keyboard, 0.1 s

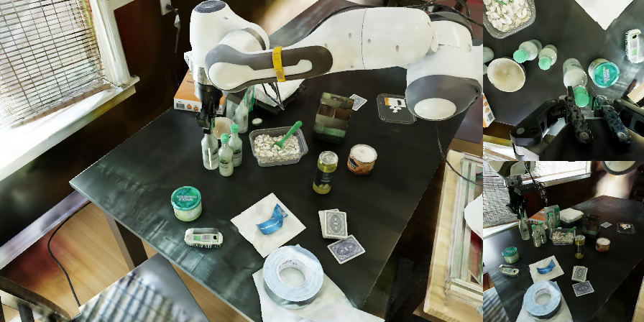R -90 705 790, -6 100 0, -27 -1 -96, 26. Camera 955, 0 73 68, 100 0 0

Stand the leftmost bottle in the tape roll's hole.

> d4 s6 x26
